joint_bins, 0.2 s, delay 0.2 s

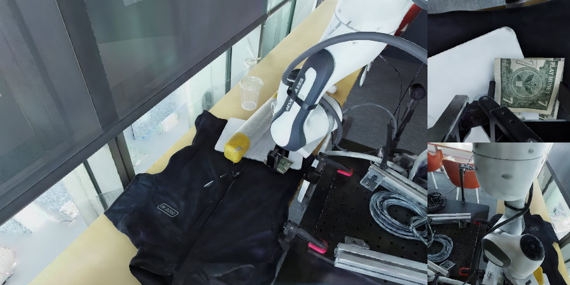R joints -1 40 -8 -132 19 173 -19, 476 -112 25, 1 -4 -100, 12 99 -4, 70. Camera 298 551 747, 40 -60 -69, -83 -55 0

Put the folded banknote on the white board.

128 128 128 128 128 128 128 87
